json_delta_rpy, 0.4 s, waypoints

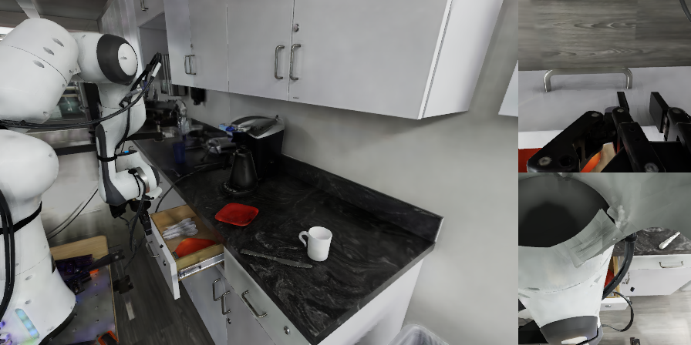R 273 415 -65, 8 7 -99, -3 100 6, 28. Camera 178 -562 545, 51 78 -37, 84 -54 2

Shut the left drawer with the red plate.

{"arm": {"position": {"x": 76.4, "y": -12.6, "z": 5.0}, "rotation": {"roll": -1.8, "pitch": -7.9, "yaw": 0.6}}}
